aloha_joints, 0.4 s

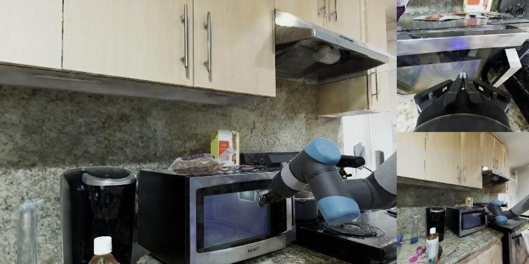R joints -226 -78 119 -185 -82 -6, 569 -344 196, 66 -48 -58, -59 -81 0, 1. Camera 332 536 373, 47 -88 6, -88 -47 -1
[-3.938, -1.361, 2.068, -3.227, -1.438, -0.097, 0.02]

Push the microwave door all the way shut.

[-3.943, -1.351, 2.053, -3.219, -1.422, -0.109, 0.00]
